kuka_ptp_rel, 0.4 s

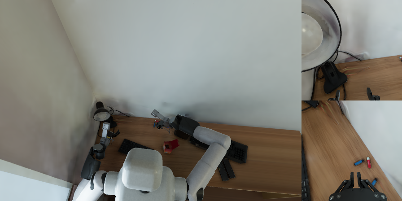R joints 97 37 -124 -93 89 27 4, 491 -46 115, 31 44 -84, 85 -52 4, 8. L joints 31 30 -11 -128 -34 41 3, 401 293 127, 81 -10 -58, -13 -99 0, 70. Camera -89 -8 1362, 54 2 -84, 9 -100 3

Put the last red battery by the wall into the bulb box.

R: PTP_REL {A1 -10.79, A2 -5.01, A3 0.41, A4 10.62, A5 11.98, A6 -12.70, A7 -14.97}
R: GRIP(6.8)
